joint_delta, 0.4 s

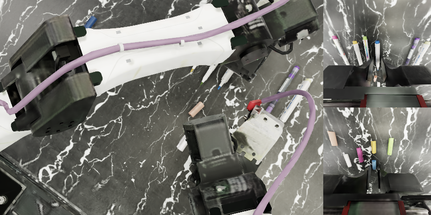R joints 49 106 64 -35 17 46, 251 -60 19, 37 -2 -93, 1 -100 2, 22. L joints -34 143 123 -54 -12 -32, 441 27 18, 34 1 -94, 1 -100 -1, 22. Camera 178 -4 760, 15 12 -98, 58 -82 -2

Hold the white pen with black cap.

R497467539435492499499 L495460559402497490499
